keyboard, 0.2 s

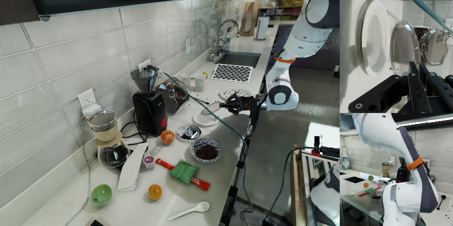R 258 529 855, -91 23 34, -21 -97 7, 9. Camera 626, -3 55 83, 100 6 0

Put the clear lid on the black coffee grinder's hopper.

> w1 x8
